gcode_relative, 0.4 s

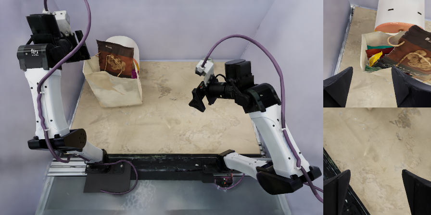R 236 -136 330, 46 66 -60, 81 -58 -1, 87. L 383 351 417, 83 15 -54, 19 -98 2, 64. Camera -108 12 857, 48 0 -88, 0 -100 0

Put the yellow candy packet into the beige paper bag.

T1 G91 G1 X0.0 Y0.0 Z0.0 A0.0 B0.0 C0.0 S87.3
T2 G91 G1 X-0.1 Y-1.2 Z0.0 A0.0 B0.0 C0.0 S64.2
